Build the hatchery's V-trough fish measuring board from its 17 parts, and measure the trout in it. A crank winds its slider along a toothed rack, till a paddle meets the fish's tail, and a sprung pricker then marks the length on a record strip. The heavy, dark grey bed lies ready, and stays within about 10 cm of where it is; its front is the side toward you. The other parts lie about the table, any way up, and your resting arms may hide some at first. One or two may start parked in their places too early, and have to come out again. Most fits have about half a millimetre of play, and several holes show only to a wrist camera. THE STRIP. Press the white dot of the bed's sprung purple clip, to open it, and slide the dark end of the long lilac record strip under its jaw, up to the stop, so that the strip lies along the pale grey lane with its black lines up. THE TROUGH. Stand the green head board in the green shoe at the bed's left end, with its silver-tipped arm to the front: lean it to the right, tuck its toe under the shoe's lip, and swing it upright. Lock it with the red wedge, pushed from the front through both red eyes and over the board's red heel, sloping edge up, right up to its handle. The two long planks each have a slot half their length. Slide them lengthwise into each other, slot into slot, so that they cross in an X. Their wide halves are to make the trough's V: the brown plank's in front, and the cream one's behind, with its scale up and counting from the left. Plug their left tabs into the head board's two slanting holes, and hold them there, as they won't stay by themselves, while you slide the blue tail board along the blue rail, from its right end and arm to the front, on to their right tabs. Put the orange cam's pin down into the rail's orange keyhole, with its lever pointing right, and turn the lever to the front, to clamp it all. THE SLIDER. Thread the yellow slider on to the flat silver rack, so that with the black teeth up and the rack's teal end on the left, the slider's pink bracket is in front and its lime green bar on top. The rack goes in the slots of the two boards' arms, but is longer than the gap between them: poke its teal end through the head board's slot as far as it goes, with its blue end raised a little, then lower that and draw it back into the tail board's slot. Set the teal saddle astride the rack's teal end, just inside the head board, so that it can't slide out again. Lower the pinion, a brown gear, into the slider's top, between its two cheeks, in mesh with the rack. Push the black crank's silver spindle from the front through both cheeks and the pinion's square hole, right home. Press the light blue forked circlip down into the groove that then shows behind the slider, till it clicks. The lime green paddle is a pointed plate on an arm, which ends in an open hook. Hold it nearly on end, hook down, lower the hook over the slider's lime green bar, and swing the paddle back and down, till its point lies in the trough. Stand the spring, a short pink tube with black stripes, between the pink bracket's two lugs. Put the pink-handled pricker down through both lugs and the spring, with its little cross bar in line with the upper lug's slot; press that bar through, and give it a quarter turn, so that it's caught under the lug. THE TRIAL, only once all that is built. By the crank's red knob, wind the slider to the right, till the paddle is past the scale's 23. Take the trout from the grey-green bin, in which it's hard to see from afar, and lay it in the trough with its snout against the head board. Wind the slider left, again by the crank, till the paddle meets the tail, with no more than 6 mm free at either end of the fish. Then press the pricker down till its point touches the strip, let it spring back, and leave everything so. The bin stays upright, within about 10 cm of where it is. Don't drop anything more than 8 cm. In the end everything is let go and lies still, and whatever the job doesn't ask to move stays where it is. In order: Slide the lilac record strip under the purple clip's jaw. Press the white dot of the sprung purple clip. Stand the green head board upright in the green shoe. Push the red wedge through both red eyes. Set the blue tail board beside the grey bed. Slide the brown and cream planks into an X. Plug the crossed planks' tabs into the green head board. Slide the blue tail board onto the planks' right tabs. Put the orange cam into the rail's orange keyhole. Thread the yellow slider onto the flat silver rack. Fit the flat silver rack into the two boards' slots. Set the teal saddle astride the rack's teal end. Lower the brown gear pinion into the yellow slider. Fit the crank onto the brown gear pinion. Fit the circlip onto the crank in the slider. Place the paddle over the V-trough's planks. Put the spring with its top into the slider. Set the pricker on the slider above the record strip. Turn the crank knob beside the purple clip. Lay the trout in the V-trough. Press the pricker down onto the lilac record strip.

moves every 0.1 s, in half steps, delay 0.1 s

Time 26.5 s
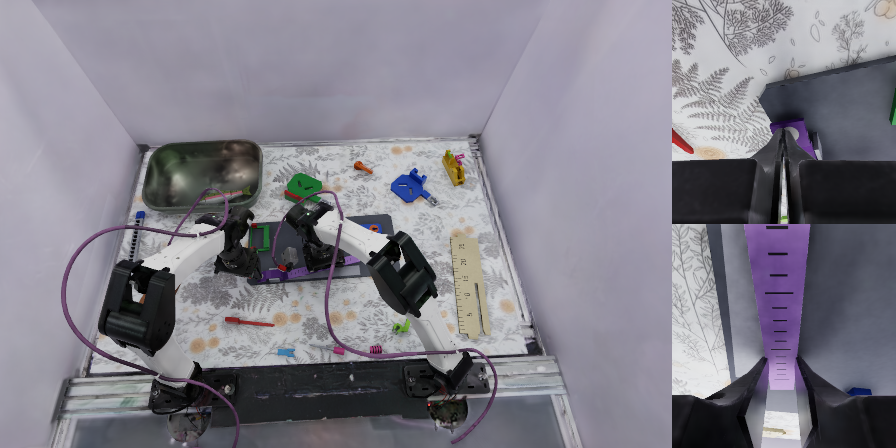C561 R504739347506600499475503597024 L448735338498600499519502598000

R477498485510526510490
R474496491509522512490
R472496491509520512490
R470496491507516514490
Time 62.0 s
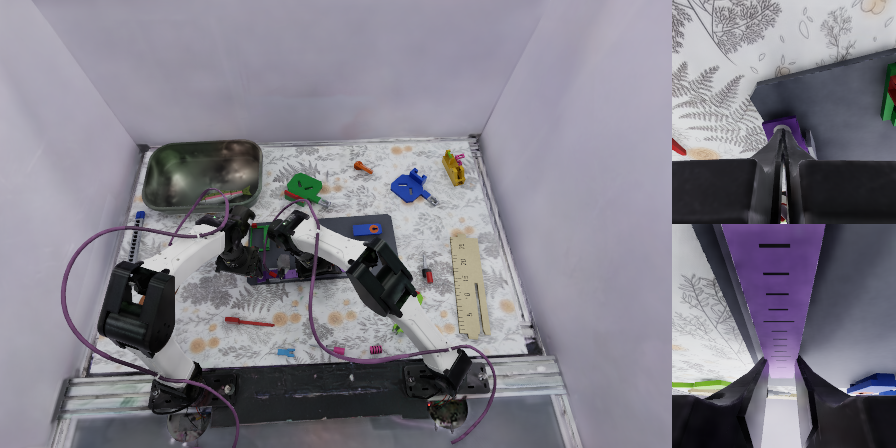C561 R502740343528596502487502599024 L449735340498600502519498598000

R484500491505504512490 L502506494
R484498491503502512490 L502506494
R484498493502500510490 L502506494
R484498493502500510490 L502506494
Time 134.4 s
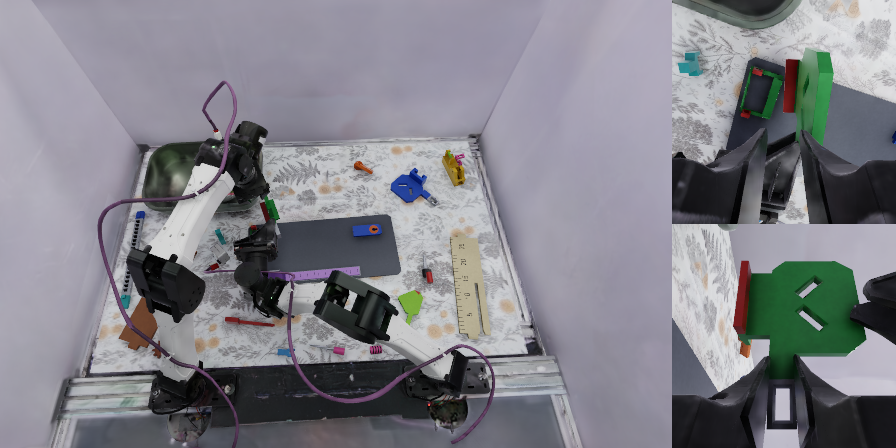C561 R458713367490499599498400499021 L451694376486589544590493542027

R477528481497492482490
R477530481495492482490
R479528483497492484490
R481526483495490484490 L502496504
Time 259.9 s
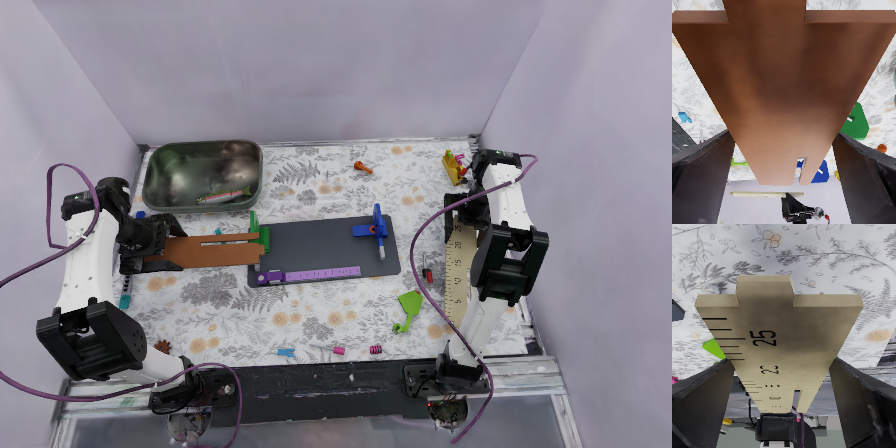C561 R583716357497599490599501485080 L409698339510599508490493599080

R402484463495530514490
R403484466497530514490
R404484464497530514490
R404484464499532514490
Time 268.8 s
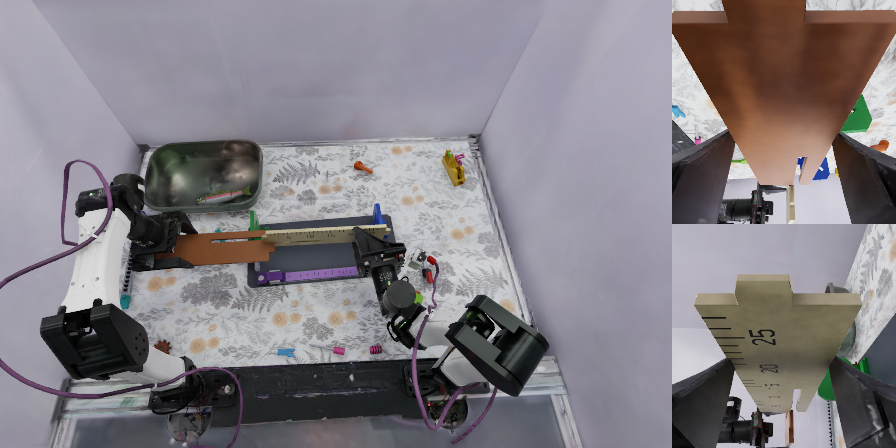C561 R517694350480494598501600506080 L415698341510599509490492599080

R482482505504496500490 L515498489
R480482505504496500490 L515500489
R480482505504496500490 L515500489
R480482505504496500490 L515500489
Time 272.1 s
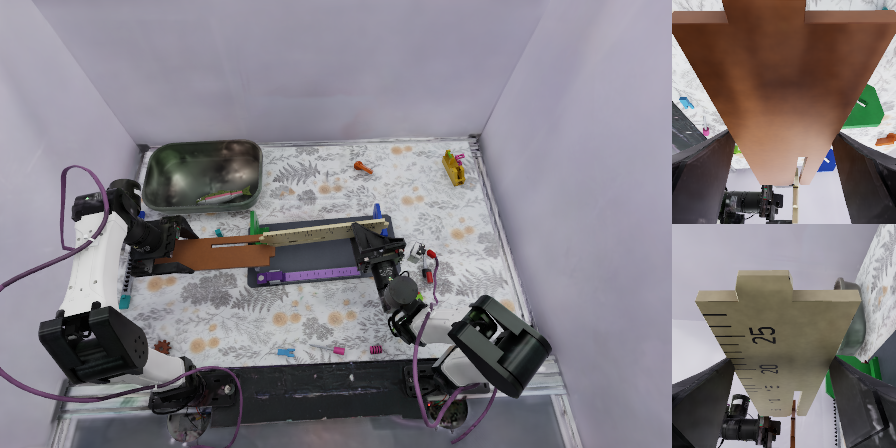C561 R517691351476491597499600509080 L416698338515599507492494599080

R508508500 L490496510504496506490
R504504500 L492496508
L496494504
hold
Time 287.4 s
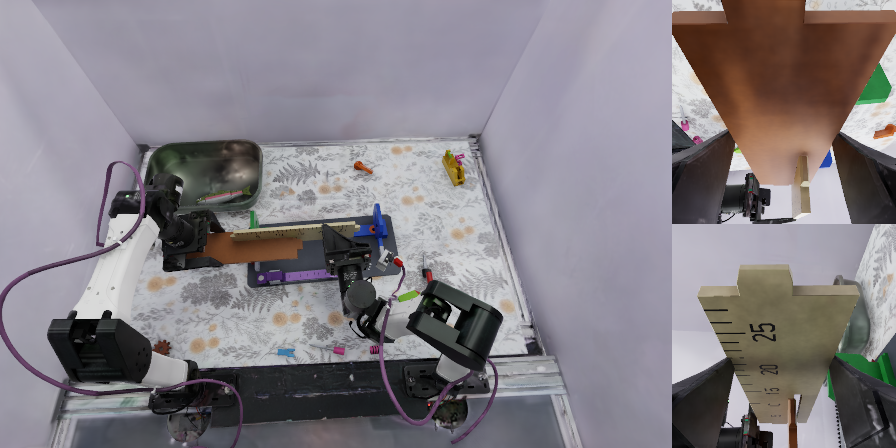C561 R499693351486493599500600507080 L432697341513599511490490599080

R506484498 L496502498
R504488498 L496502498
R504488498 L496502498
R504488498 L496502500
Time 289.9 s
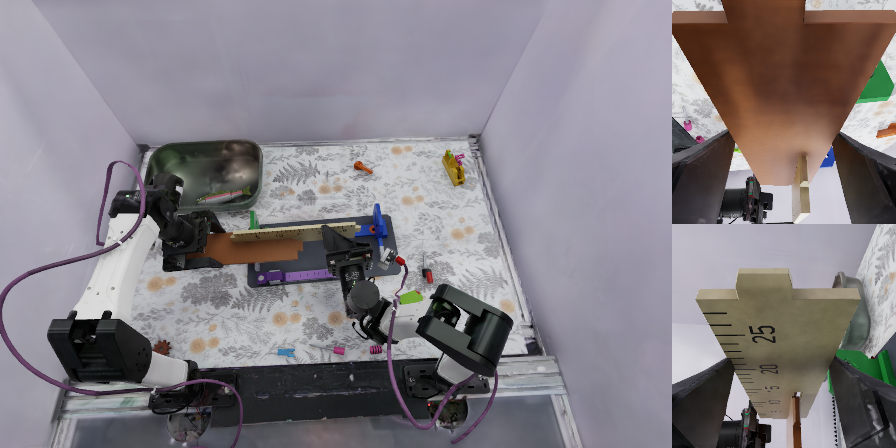C561 R499691350483492598503600508080 L432697341513599511491490599080

R510496504502506506490 L498504502
R510496504502506506490 L498502502
R510496504502506506490
R510496504500506506490
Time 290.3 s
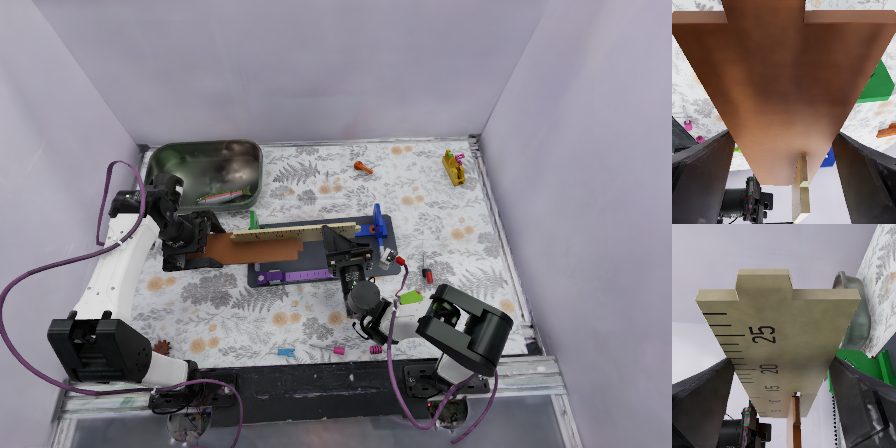C561 R499691349483492598503600508080 L432697341513599511491490599080

R510496504500506506490
R508496504500506506490
R508498504500506504490
R510504506500506500490
R510504506500506500490
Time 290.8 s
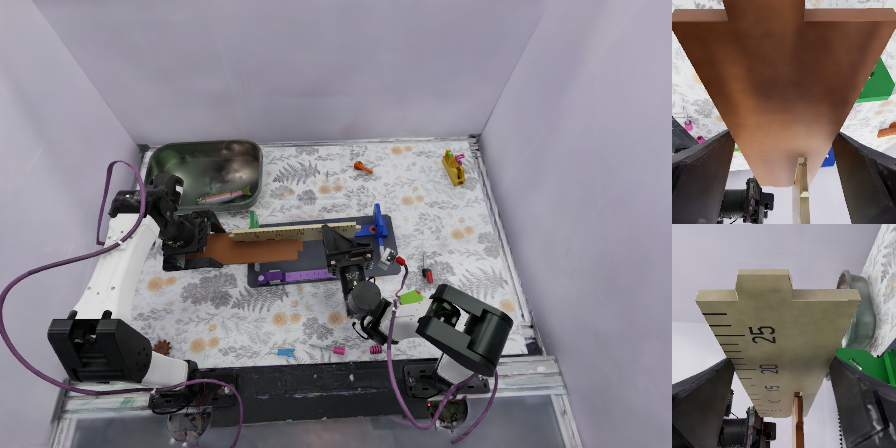C561 R499690349482491598500600509080 L432697341513599511492490599080

R508502506
R508500504
R508500502
R508500502
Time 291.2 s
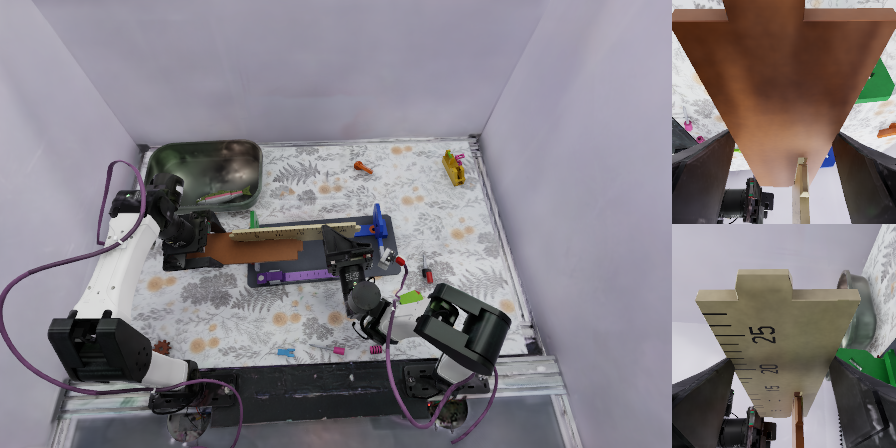C561 R499690349482491598500600509080 L432697341513599511492490599080

R506500502
R504500502
R504502502
R504502502
R504502502
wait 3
R500502500498502496490
R496502498498502494490
R494500498498502494490
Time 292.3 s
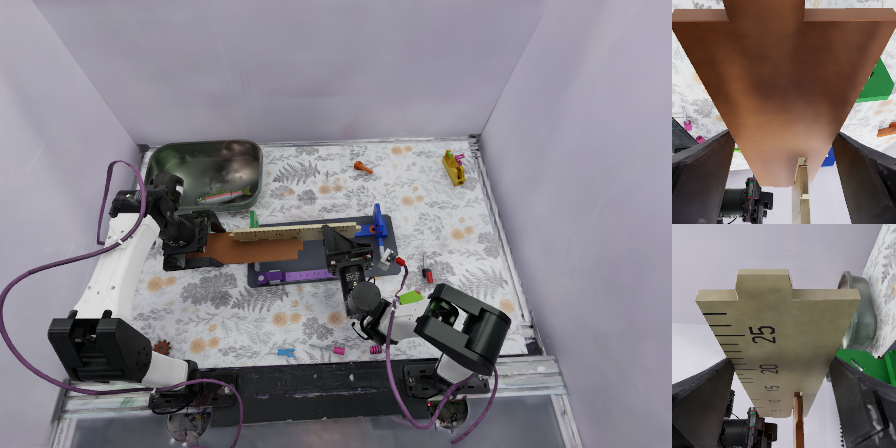C561 R500690349483491598500600509080 L432697341513599511492490599080

R490496498
R488496499
R484496501
R486496503
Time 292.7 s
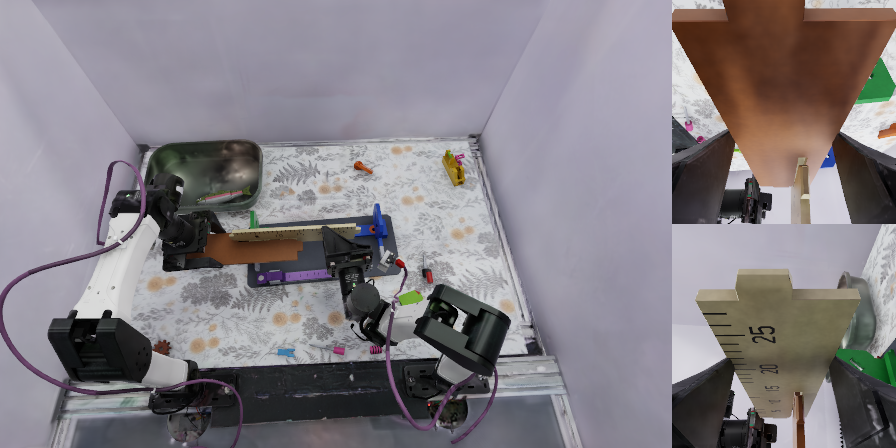C561 R499690349484491598500600509080 L432697341513599510492491599080

R486498503
R486498503
R488500503
R488500503
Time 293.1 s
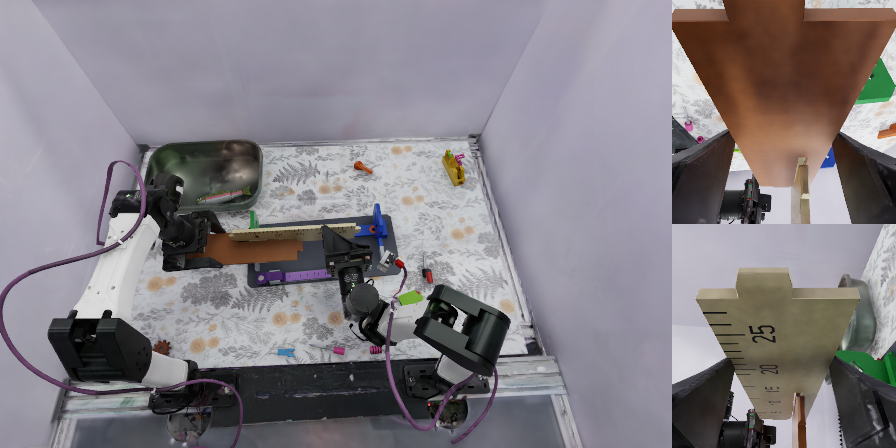C561 R499690349485491598501600510080 L432697341513599510492491599080

R488500503
R488500503
R490500502
R492502500
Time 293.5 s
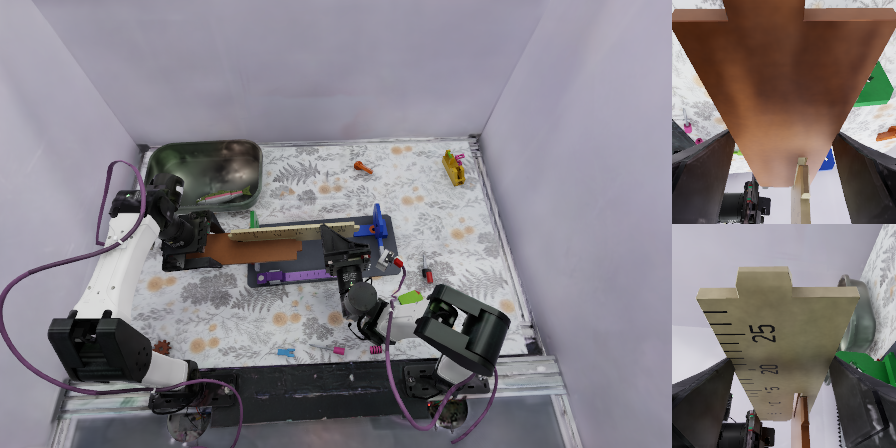C561 R498690349485491599502600509080 L431697341511599510491491599080

R494502498
R496502498 L504498500
R496502498 L504498500
R496502498 L504498500
L504500500
R504502500 L504500500
R510502502 L504498500
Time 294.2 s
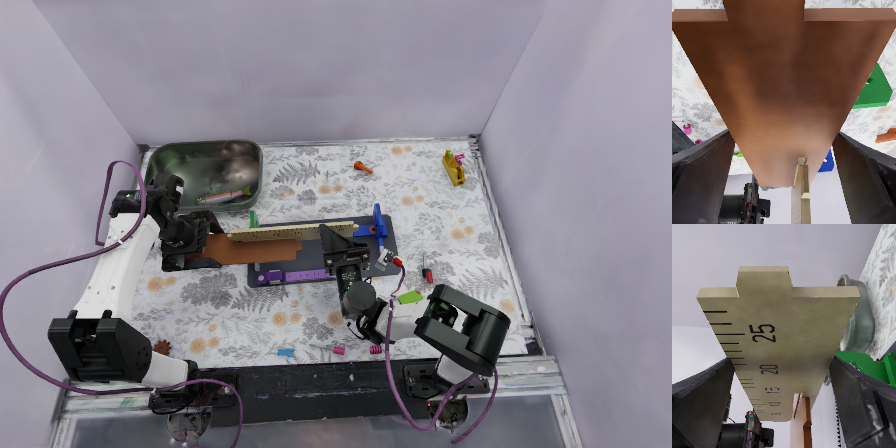C561 R498690349485492599502600509080 L431698341511599510491491599080

R510500502 L504498500
R514500501 L504496500
R520500501 L504496500
R526502501 L504498500
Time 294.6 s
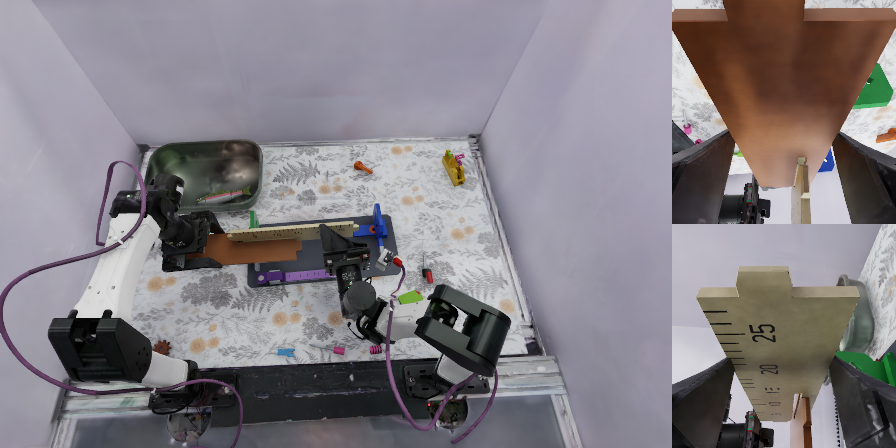C561 R498690349485492599503600509080 L431698341511599510491491599080

R524502501
R520506499
R518508497 L496500498
R516508497 L494500498
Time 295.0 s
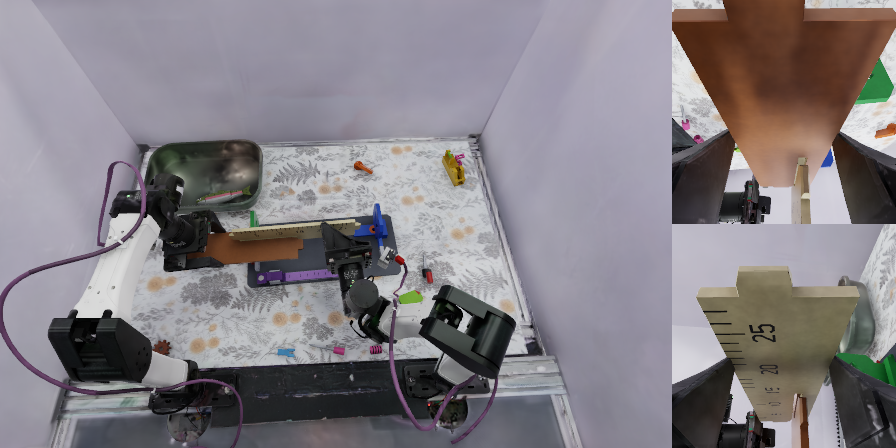C561 R499689350485492598503600509080 L432697341513599511490491599080

R516508497 L494500498
R516508497 L496500498
R516508497 L496500500
R512508499 L494500500
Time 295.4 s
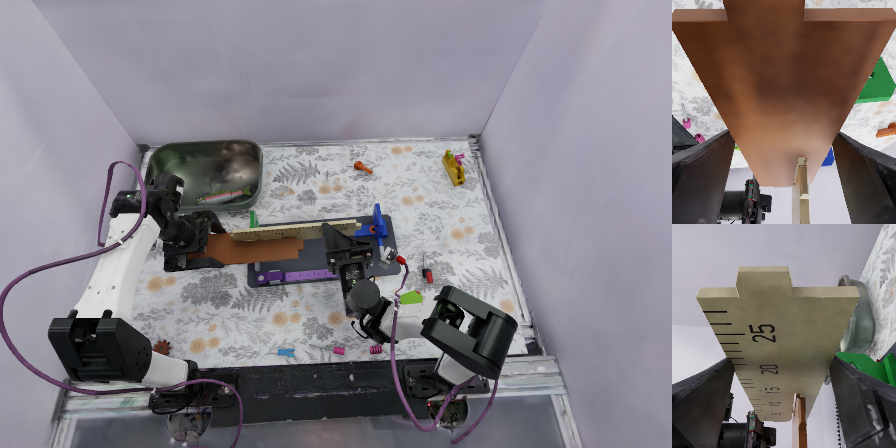C561 R500689350484492598502600509080 L433697341514598510491491599080

R508508500 L492500502
R504510502 L492502504502500506490
R502510502 L492502502502500506490
R502510502 L492502502502500506490
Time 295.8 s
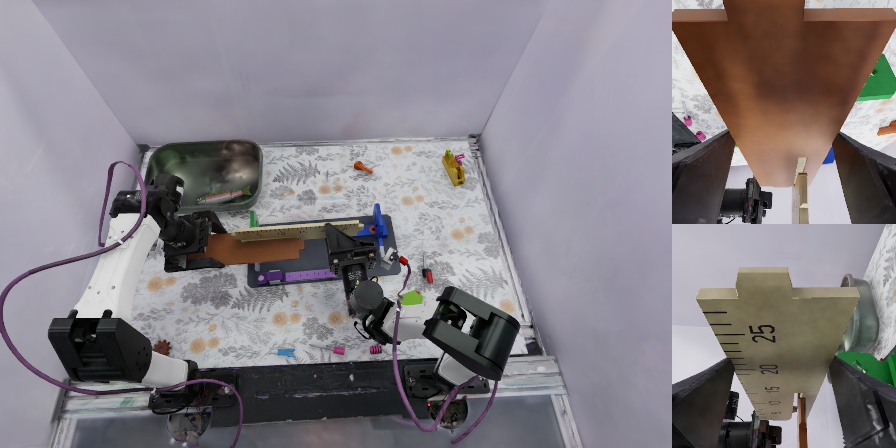C561 R501689349484491598499600509080 L433697341515598510491491599080

R502510502 L492502504502500506490
R502510502 L492502502502500506490
R502510502 L492500502
R502508502 L494500502
R502508502 L496500502
R502508502
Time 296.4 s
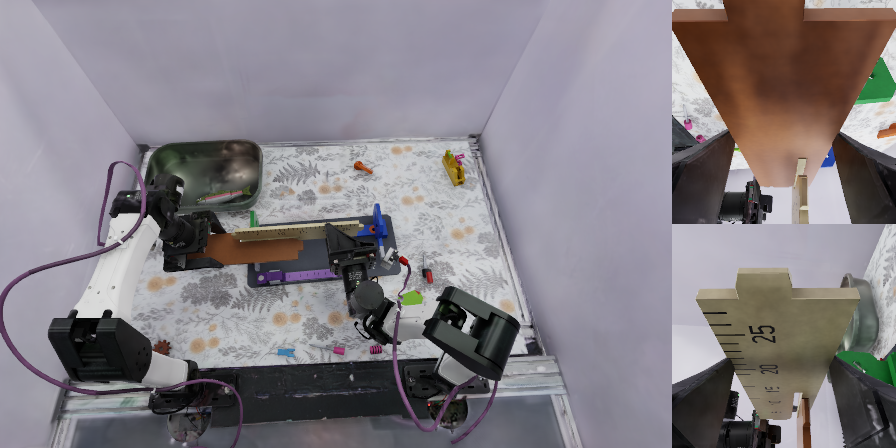C561 R501689349483491598500600509080 L432697341513599510491491599080

R500508502
R500508502
R500508500
R500506500 L504498502
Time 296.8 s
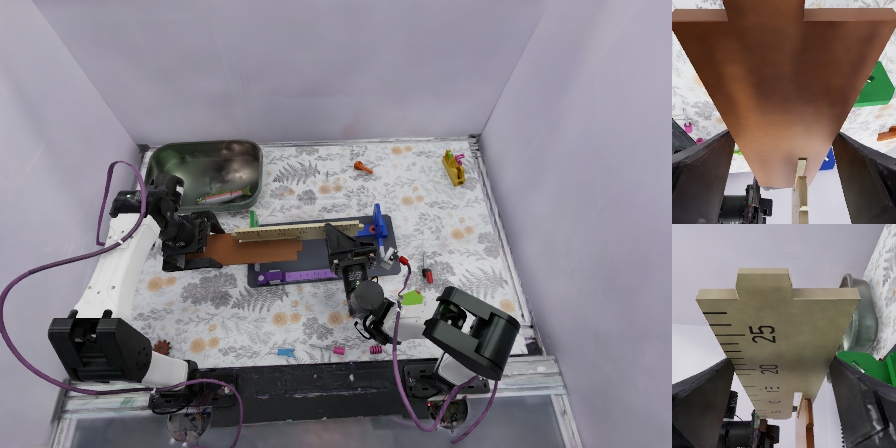C561 R501689349483491598500600509080 L432698341512599510491491599080

R500506500 L504496500
R500506500 L506496500
R500506500 L506496500
R500506500 L506496500
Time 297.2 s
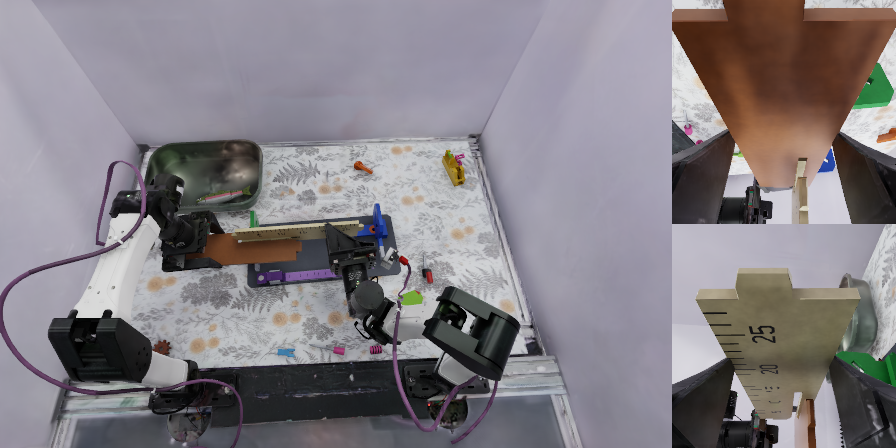C561 R501689349483491598501600509080 L431698341511599510491491599080

R500506500 L508496500
R500506500 L508496500
R500506500 L508496500
R496508500498502502490 L506496500
R494512498 L506496500
R492516498 L504498500
R488518497 L504498500
R486518497 L504498498
R488512497 L504498498
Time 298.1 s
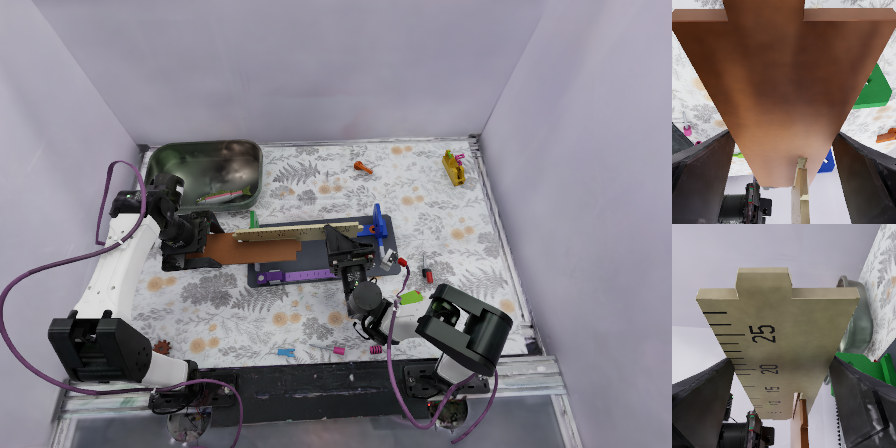C561 R501691350485491598501600509080 L431698341510599511491490599080

R490504498 L504498498
R492502498 L504498498
R492500498 L504498498
R490502496 L504498498
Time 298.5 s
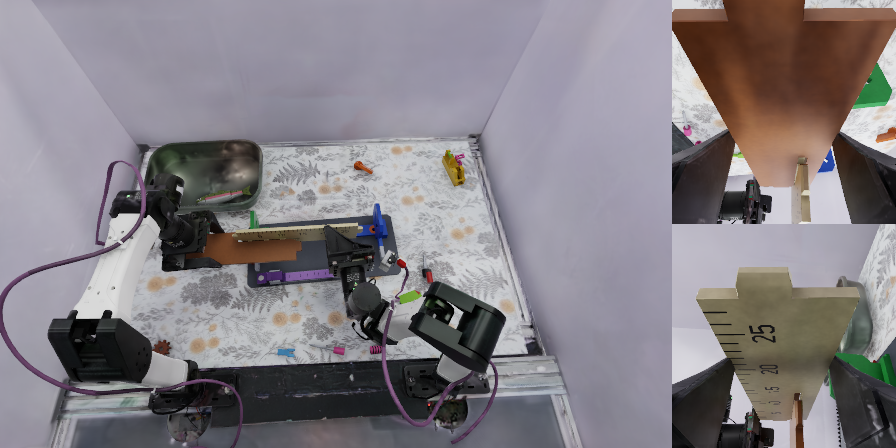C561 R501692350486491599500600509080 L431698341511599511491490599080

R488502495
R488502495
R488500497 L502498504
R490502500 L502498504
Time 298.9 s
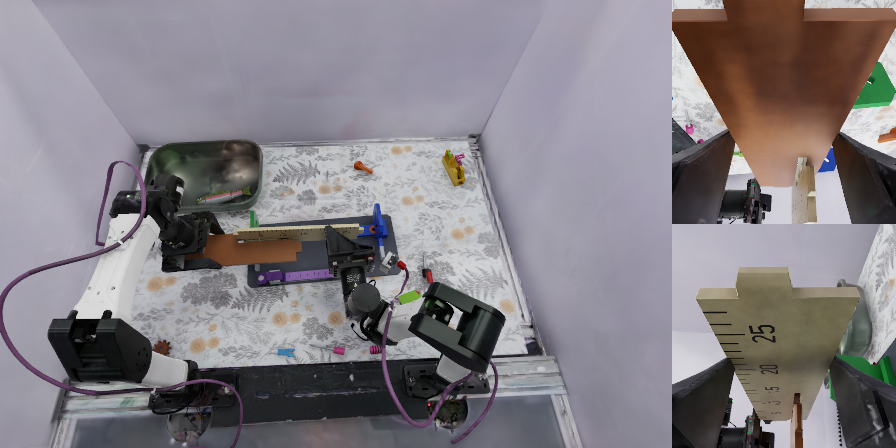C561 R501692350487491599500600509080 L431698340511599510491491599080

R490500500 L502498504
R490502500 L502498504
R492502500 L502498504
R494502500 L502498504
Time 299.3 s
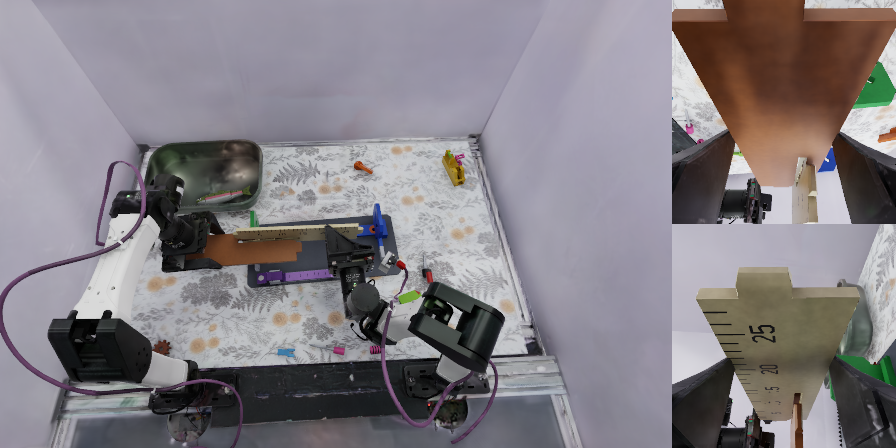C561 R501692350487491599499600509080 L431698340511599510491491599080

R494502498 L502500504
R496502498 L502500504
R496502498
R496502498
R496502498
hold
R496500496496498498490
R496498492
R496498492
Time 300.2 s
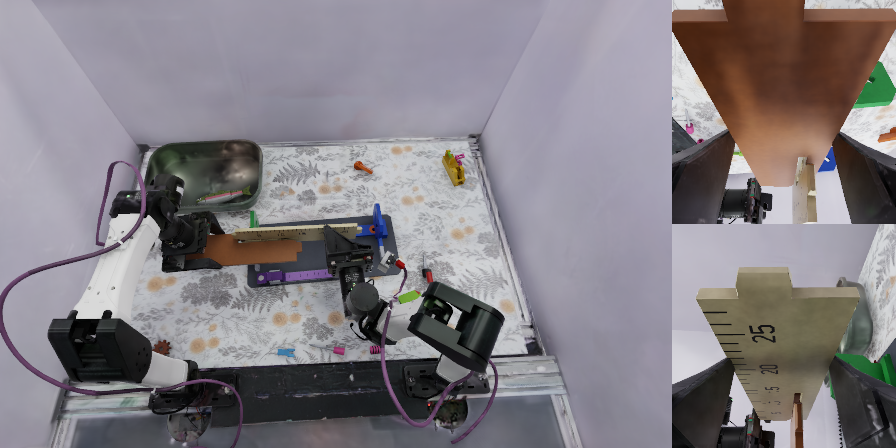C561 R500692350486492599499600508080 L432698340511599510491491599080

R500496494
R506496498
R506494500 L496500502
R506494500 L496500502
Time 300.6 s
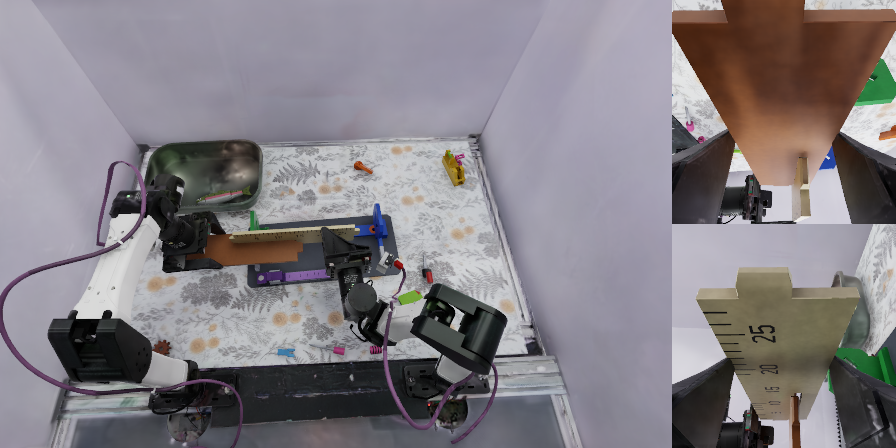C561 R499693349484493599500600507080 L432697340512599510492491599080

R506494500 L496500502
R506494500 L496500502
R506494500 L496500502
R506494500 L496500502
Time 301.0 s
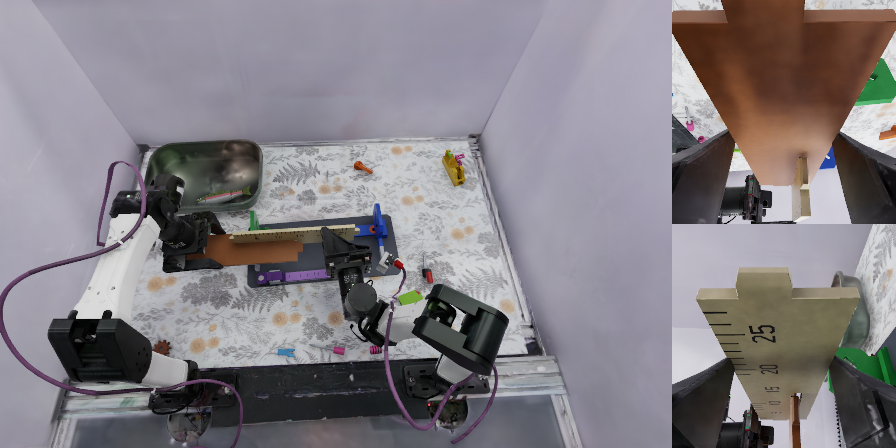C561 R499693349484494599500600506080 L432697340513599510492492599080

R506496500 L496502502
R506496500 L496500502
R504498500 L496502502
R504498500 L496500502
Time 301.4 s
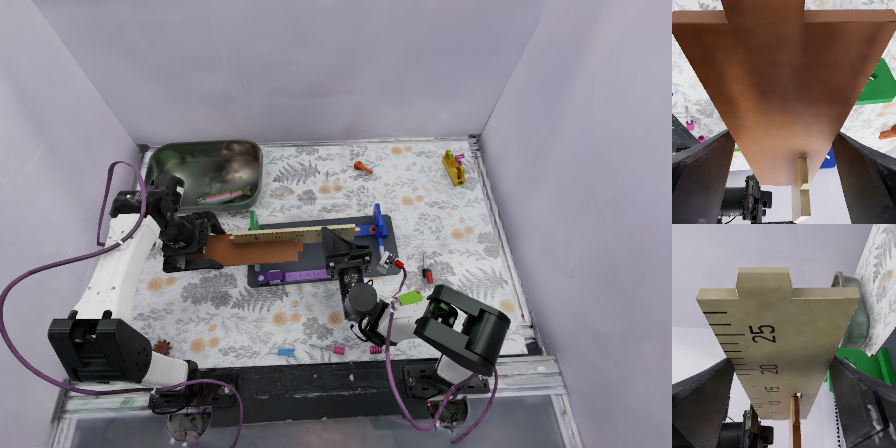C561 R499692349484494599501600507080 L432697340513599510492492599080

R504498500 L496502502
R504498500 L496502502
R504498500 L496500502
L496500502
L496500502
R506498502 L496500502
R510498502500500500490
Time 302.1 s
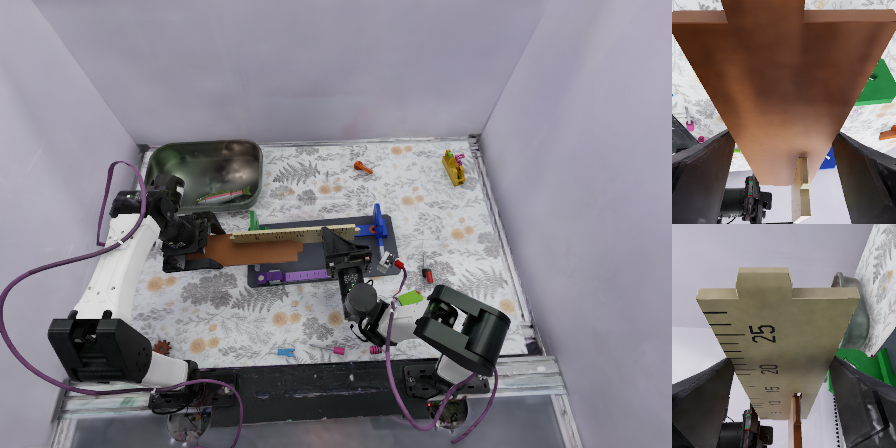C561 R499692349485493599501600507080 L432697340512599510492491599080

R512494503
R514492501
R512494501
R510498502
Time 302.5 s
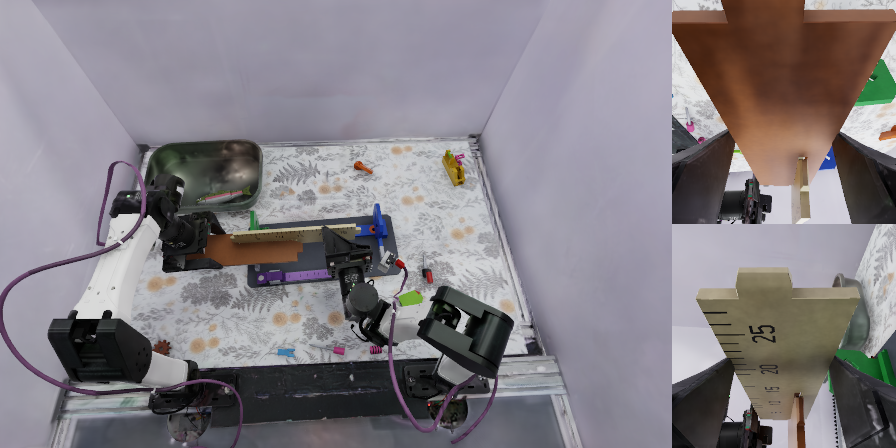C561 R500691348485493599502600507080 L432697340512599510492491599080

R508502502
R508502502
R508502502
R508502502
R506502502
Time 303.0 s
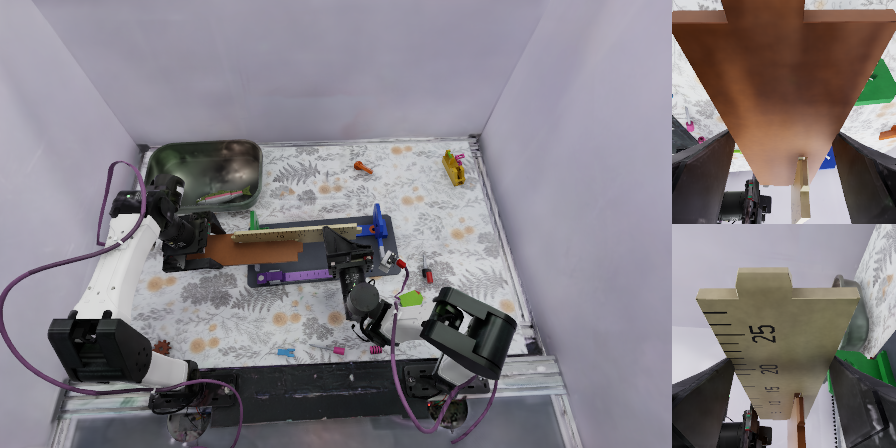C561 R500691348485493599503600507080 L432697340512599510492491599080

hold
hold
hold
hold
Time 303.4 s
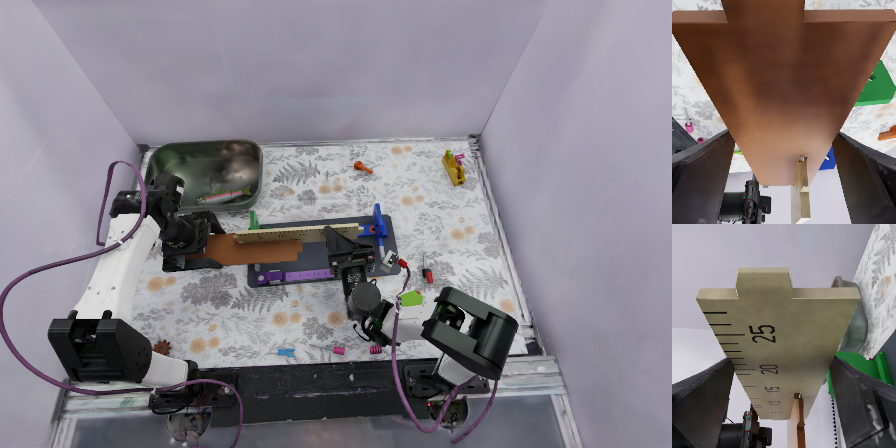C561 R501691349485494599502600507080 L432697341512599510492491599080

hold
R496498498502498504490
R492496498504498506490
R488500497502498506490
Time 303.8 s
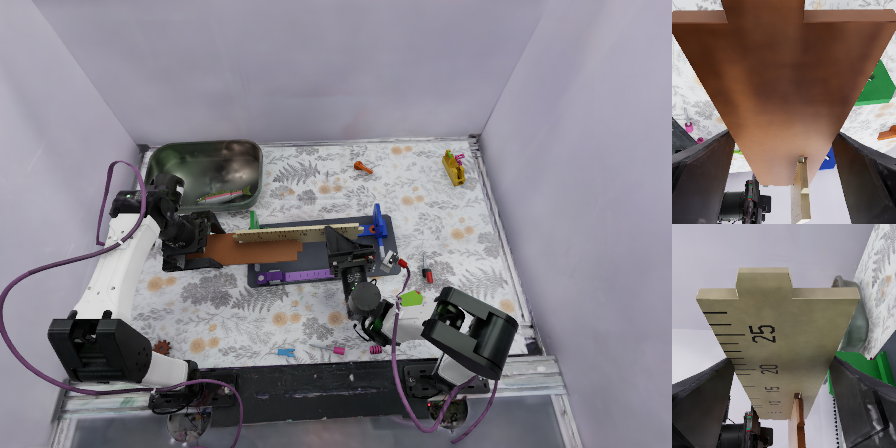C561 R501691349485494599502600507080 L432697341512599510492491599080

R484502497502498506490
R482502497
R480500497
R476496497
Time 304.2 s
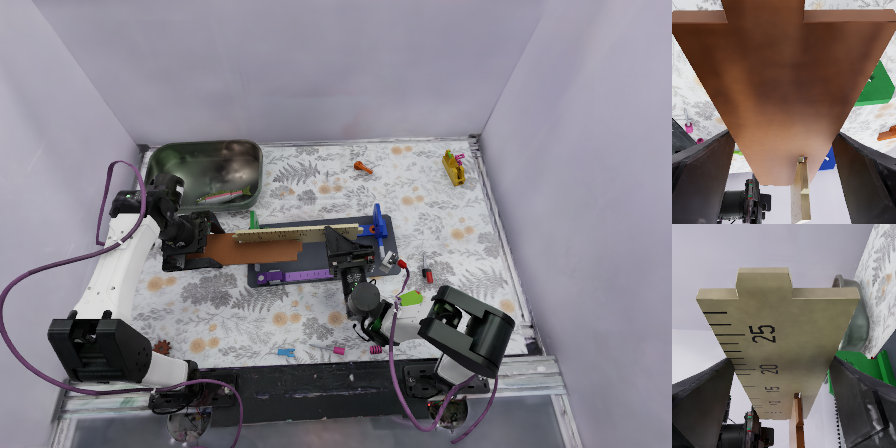C561 R501692349485494599500600506080 L432697341511599510491491599080

R472494497
R474494499
R480492503
R486492503
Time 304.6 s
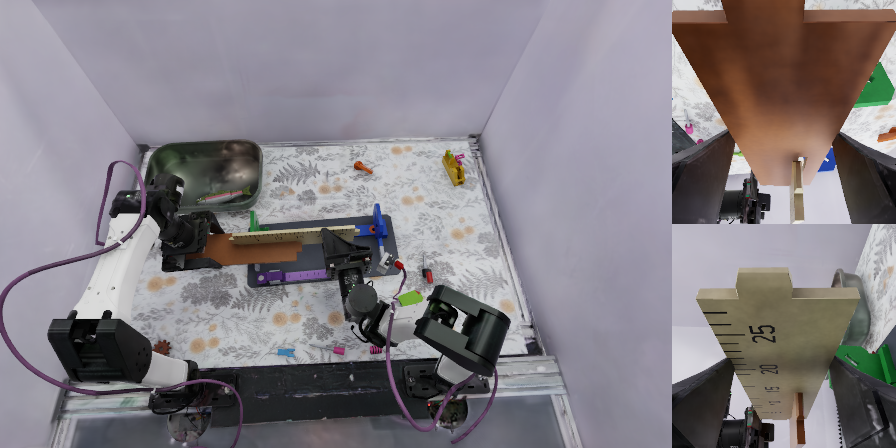C561 R499692348484494598499600506080 L431697341511599510491491599080

R486492503
R486492503
R486492503
R488492501
R488490497 L504500498
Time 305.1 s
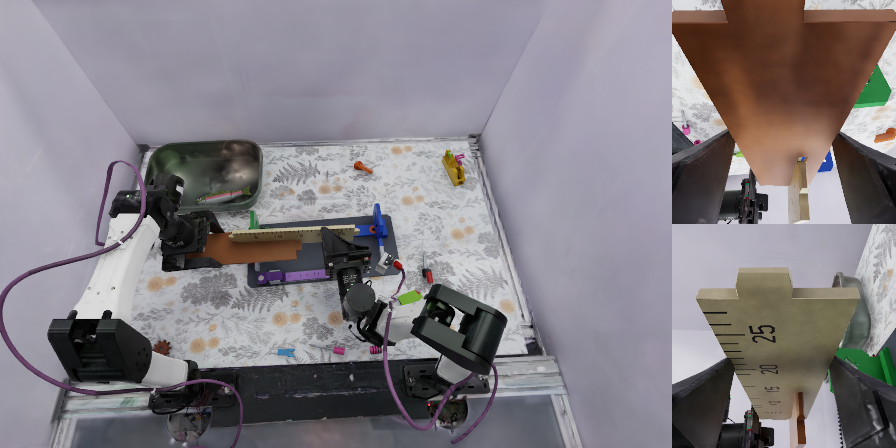C561 R499693349486494599499600506080 L431697341510599511490490599080

R490490498 L506500496
R490492498 L506500496
R490492498 L506500496
R490492498502494500490 L506502496
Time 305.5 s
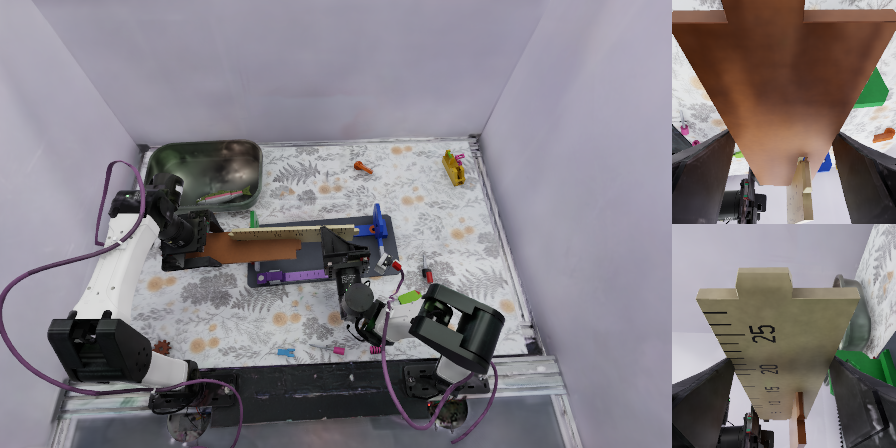C561 R498692349487494599499600506080 L431697341510599511490490599080

R492492496502494500490 L506500496
R492492496 L506502496
R492492496 L506502496
R492494496 L506502496
R492494496 L506500496
R492494498 L506500496
R492494498 L504502496
R492494498 L504502496
R492494498 L504502496
R492494498 L504500496
R492496498 L504502496
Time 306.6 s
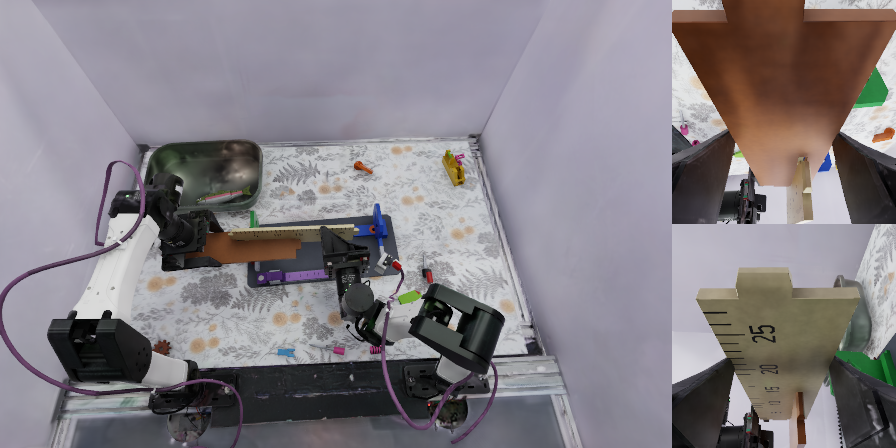C561 R498692349487493599500600507080 L431697341510599511490490599080

R492498498 L504502496
R494498498 L504502496
R494498498 L504502496
R494498498 L504502496
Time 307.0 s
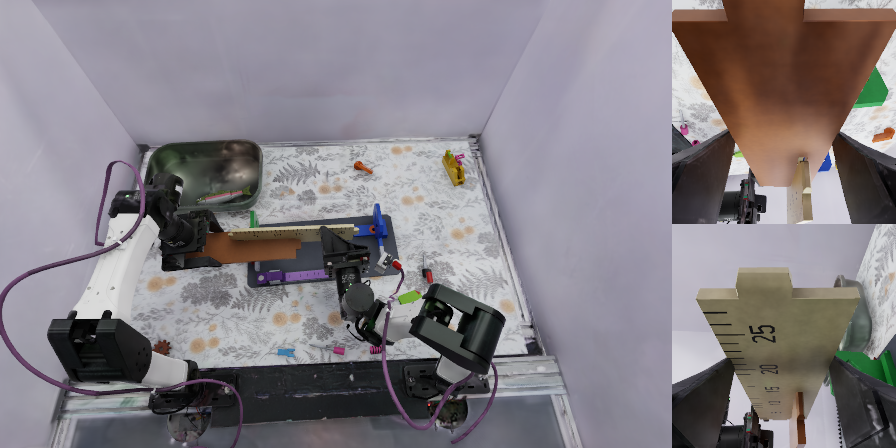C561 R498692349487493599500600507080 L431697341510599511490490599080

R494498498 L504502496
R494500498 L504500496
R494500498 L504502496
R494498502502494502490 L504502496
R494496506504492502490 L504502496
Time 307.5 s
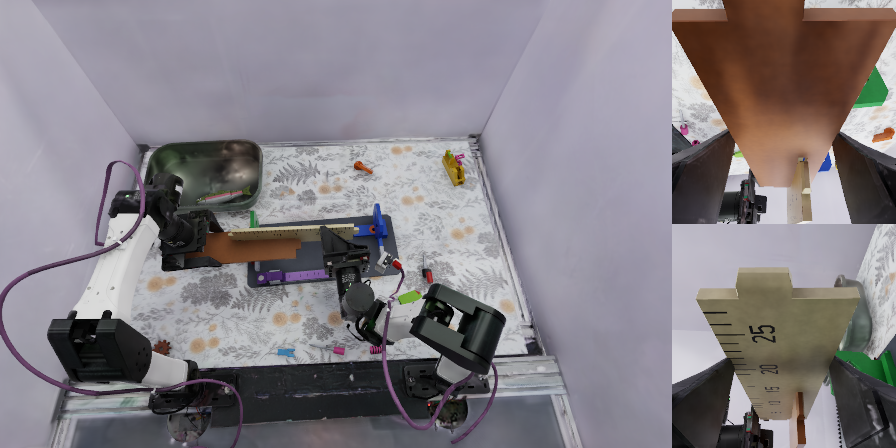C561 R498692349486493599500600507080 L431697341510599511490490599080

R495496512504492502490 L504502496
R499496514504494502490 L504502494
R499500512502496504490 L506502492
R500502510 L506502490
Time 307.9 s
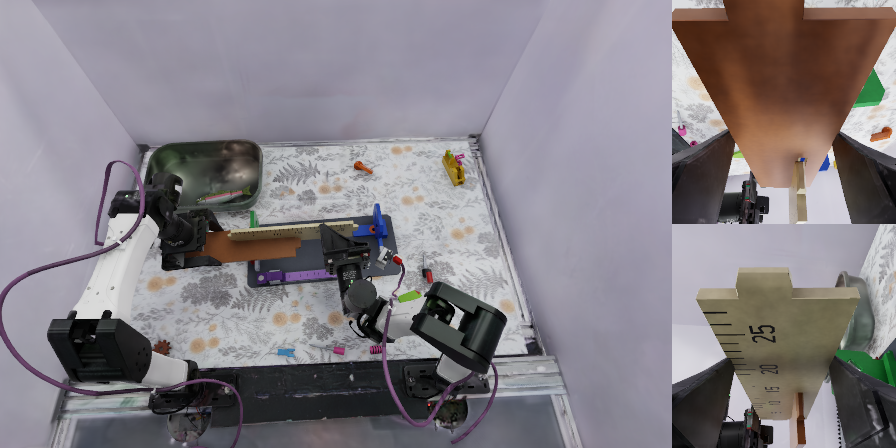C561 R498691351483492598501600509080 L431697342510599512489489599080

R500504508 L506502490
R500506510 L507502488
R494506506 L507502488494502498490
R490506502 L507502488494502498490
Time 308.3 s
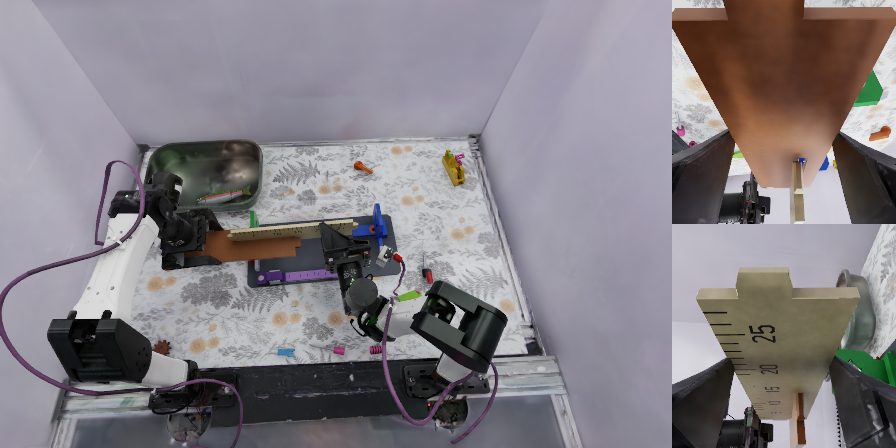C561 R498691351482491598501600509080 L431697342510599513489488599080

R486506499 L507502488494502498490
R486506497 L509502486494504498490
R488506497 L509502486494504498490
R490506496 L511502486494504498490
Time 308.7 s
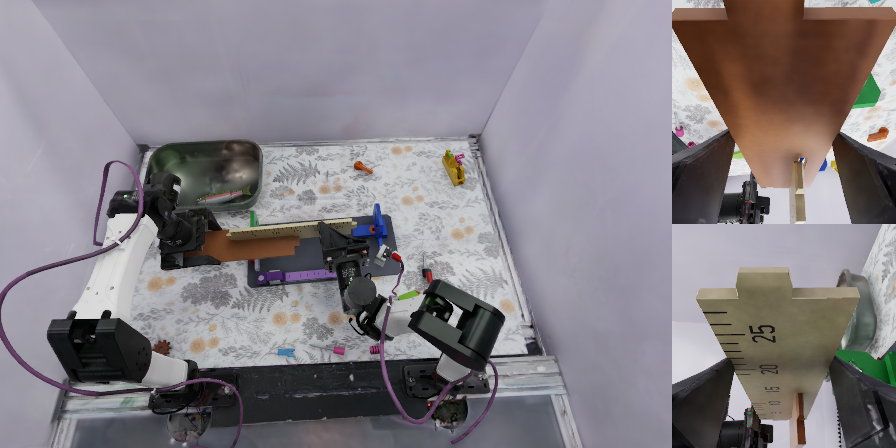C561 R497691352482491598501600509080 L430697343510599513489488599080

R492504496 L513502487494504498490
R492504496 L513502487494504498490
R492506496 L513502487494504498490
R492506496 L513502487494504498490
R492506496 L513502487494504498490
R492506496 L513502487494504498490
R492506496 L513502487494504498490
R492506496 L513502487494504498490
R492506496 L513502487494504498490
R492506496 L513502487494504498490
R492506496 L513502487494504498490
R498506498 L513502487494504498490
R504504498 L513502487494504498490
R504504498 L513502487494504498490
R510504500 L513502487494504498490
R516506501 L513502487494504498490
R522506501 L513502487494504498490
R520506501 L513502487494504498490
R520506499 L513502487494506498490
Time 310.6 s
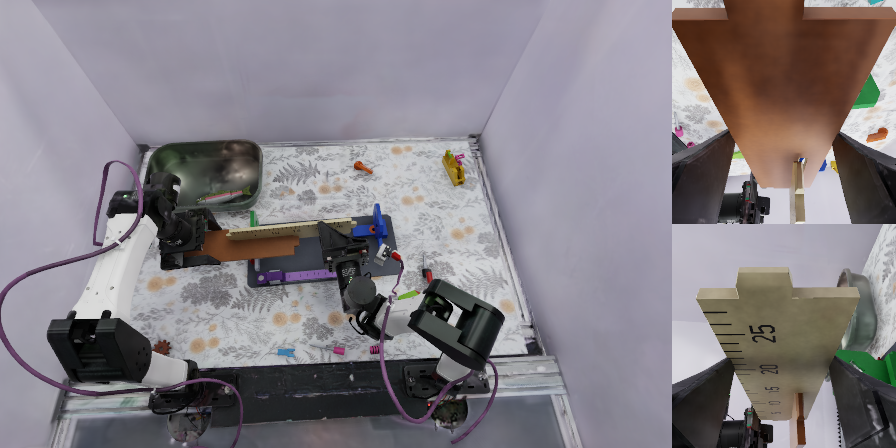C561 R497691352481491598501600509080 L430697343510599513488488599080

R520506497498504504490 L513502487494506498490
R520506497498504504490 L513502487494506498490
R522506497498504504490 L513502487494506498490
R520508497498504506490 L513502487494506498490
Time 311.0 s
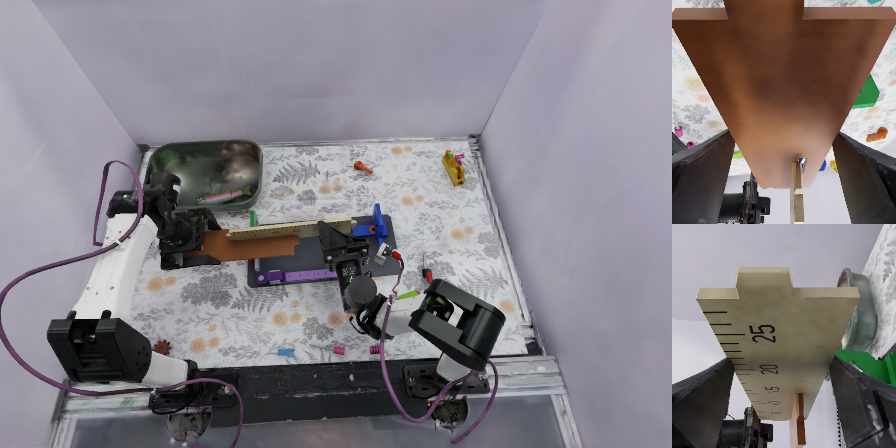C561 R497691352481491598501600510080 L430697343510599513488488599080

R520508497498504506490 L511502486494506498490
R520510497498504506490 L511502486494506498490
R520510499498504506490 L511502486494504498490
R518508501498506506490 L511502488496504498490
